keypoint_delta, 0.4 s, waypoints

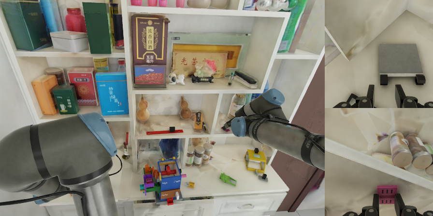R 365 547 767, -31 84 44, -82 0 -57, 25. L -438 769 654, -43 81 40, 68 0 73, 32. Camera 817, 2 50 87, 100 -3 0

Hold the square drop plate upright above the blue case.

R500500500480500486520500514 L497506504503500502497500496
